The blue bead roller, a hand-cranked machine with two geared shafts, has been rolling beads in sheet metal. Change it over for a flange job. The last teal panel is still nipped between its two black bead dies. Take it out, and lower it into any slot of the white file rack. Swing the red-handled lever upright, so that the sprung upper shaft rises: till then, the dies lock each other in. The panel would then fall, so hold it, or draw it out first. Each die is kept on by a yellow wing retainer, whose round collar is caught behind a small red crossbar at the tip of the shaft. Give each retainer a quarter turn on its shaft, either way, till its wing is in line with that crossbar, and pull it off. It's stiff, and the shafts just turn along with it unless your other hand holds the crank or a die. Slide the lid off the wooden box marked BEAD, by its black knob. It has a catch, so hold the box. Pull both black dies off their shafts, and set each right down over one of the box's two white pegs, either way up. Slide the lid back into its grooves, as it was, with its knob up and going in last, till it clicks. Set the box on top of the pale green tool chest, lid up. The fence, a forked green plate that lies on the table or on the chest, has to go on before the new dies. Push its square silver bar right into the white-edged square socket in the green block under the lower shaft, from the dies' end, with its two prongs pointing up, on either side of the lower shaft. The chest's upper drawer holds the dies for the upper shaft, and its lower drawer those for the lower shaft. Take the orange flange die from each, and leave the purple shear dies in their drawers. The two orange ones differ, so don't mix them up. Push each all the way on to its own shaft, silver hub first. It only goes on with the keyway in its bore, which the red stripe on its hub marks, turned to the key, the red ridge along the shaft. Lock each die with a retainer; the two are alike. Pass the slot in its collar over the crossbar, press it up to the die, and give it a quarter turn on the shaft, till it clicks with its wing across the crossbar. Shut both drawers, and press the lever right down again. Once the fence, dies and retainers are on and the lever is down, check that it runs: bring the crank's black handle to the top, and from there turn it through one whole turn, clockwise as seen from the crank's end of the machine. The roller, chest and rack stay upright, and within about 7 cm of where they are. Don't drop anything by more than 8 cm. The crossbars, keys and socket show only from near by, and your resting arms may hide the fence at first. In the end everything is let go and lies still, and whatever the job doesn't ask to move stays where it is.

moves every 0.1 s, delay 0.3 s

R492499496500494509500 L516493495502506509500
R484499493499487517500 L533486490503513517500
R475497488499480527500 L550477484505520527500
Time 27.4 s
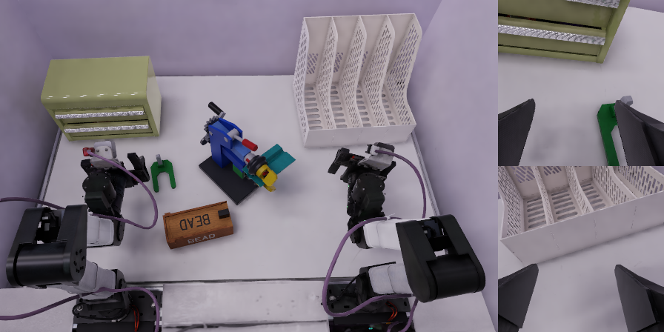C559 R580707380519508598597512480087 L422714379493515599598484509087

R470497484498476534500 L558467482508523533500
R463504482494473538488 L558467481511523537484
R458509481490470540488 L556475479510521539484
R455509479486469541476 L554481479512520541469
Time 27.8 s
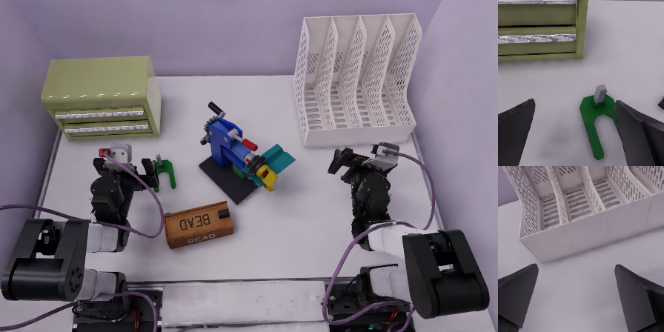C559 R577705379509508599596526490087 L434710376507511599600497494087

R455506477484469542484 L554482479514519541479
R454502476483469542478 L554476481518519540478
R455497477483470542488 L555471483520519539492
R456496478481470541492 L556462486525518536495
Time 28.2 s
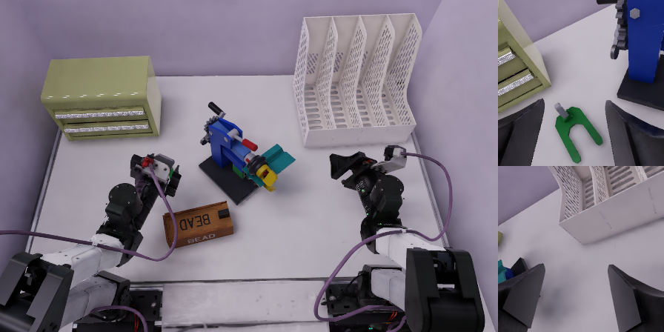C559 R569706375482514597581558507067 L456700369532504594589532468059

R459490480482471540500 L557456487529518533500
R461482481482472538500 L558456487531518530500
R463479482482473536500 L558460488531518529500
R464478484482475533500 L552464498527514523500
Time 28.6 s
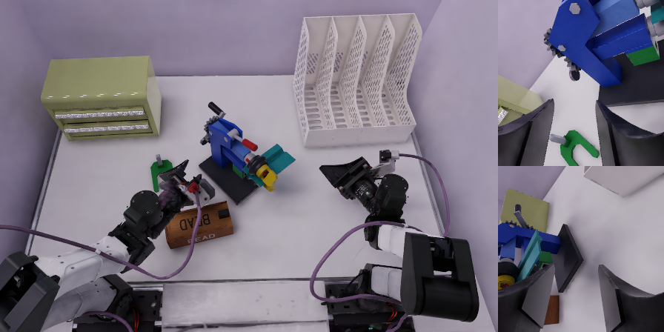C559 R558710369452521585550586507050 L476695361555504584561566457045

R465480485483476530500 L548466506523511517500
R466483492487481523500 L535473512517506509500
R466484499493485517500 L527477513512504504500
R475484503499491510500 L516478509509502499500
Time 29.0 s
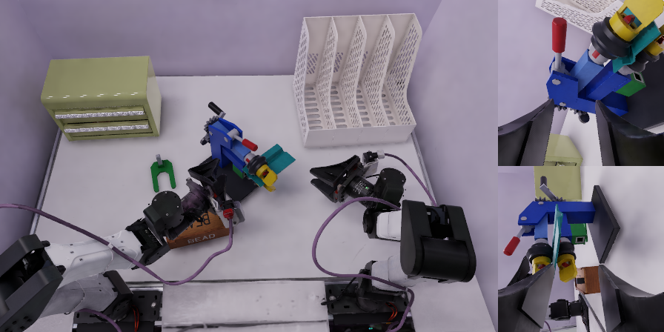C559 R548709365429517568517598493050 L493689357569503572532588465045

R484485505502495506500 L511476505507502497500
R493487503503498503500 L508475502507502496500
R496490503504499502500 L507476502506502496500
R497493502503500501500 L506477502506502496500
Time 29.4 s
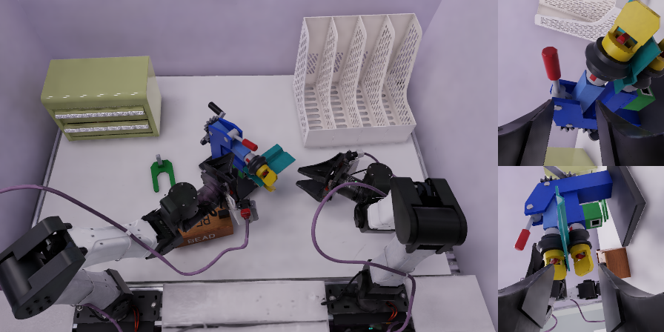C559 R539708364418513556503598482050 L499689360571505570522593471045

R497494501503500501500 L506477502505502495500
R497494501 L505481501505501496500
R498495501 L503488500503501497500
R498496501 L501494500
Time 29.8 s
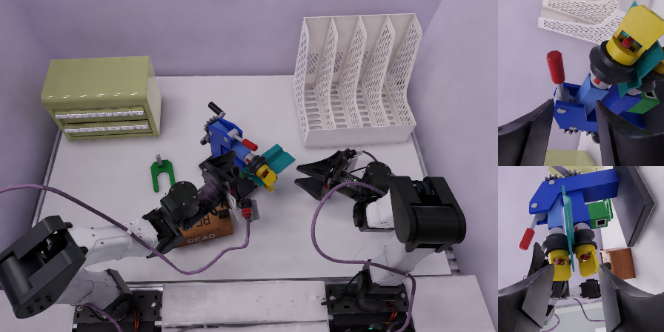C559 R539706364417511555502599483050 L500687361572503569522593472045

R499497501
R500498501
hold
hold
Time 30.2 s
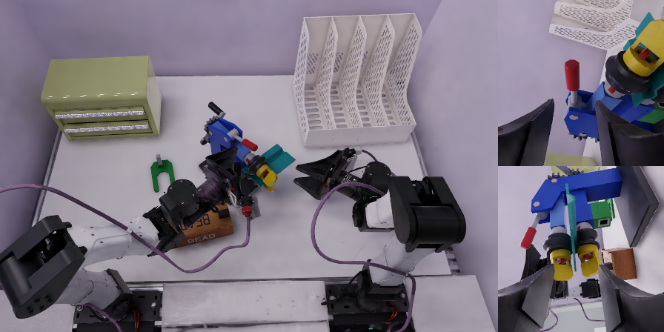C559 R538705364417509555501599485050 L501683361573498569525594475045

hold
R496500505 L504500505
R491500509 L508500509
R485501513 L513500515500499501500
R482502515 L516503517
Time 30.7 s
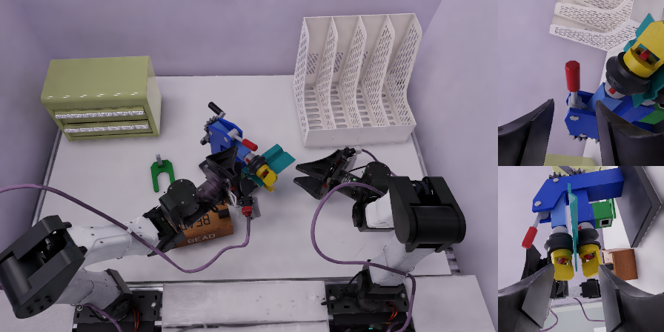C559 R538705364417509555501599485050 L501682361573498568525594475045

R483502516 L516504518
R484501517 L515502518
R487501515500501500500 L511502514
R489501513 L508502511
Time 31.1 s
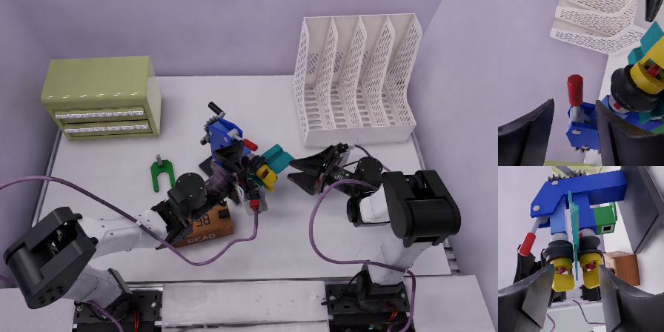C559 R533705368416509554501599486050 L506681365573498568525594476045

R494502508 L503503507
R497502504 L500504505
R499502501 L499504504
L498504504
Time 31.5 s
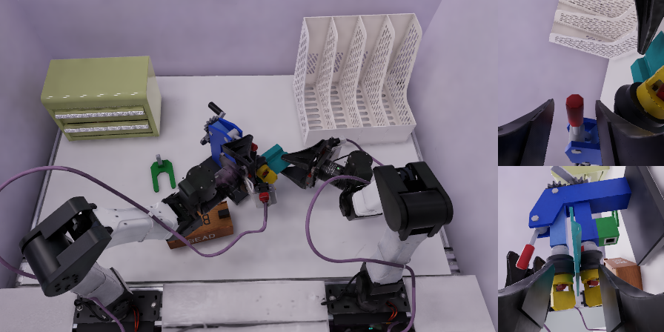C559 R529705372416509554501599486050 L510681368573498568525594476045

L498504504
L498504504
L498504503
L499502502
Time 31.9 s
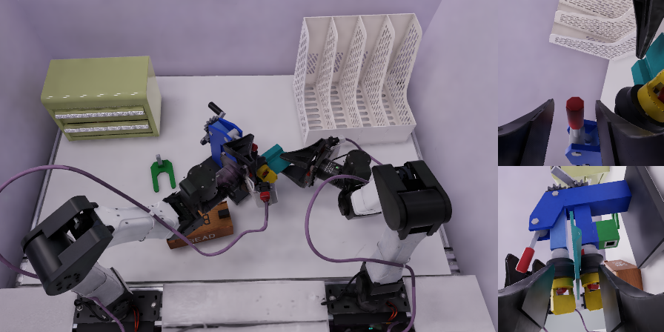C559 R528705373417509555501599486050 L510681369573498568525594476045

L499501501
hold
R500500500500500500467 L499500500500499500487
R500500500500500500467 L500500500500499501487
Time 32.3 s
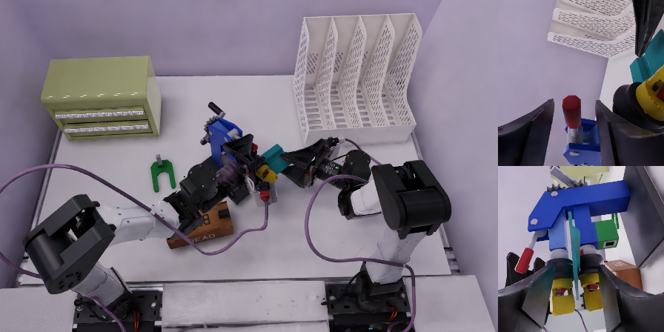C559 R528705373417509555501599486050 L510682369573499568524594475045

R500500500500500500476 L500500500500499501491
hold
hold
L500502499
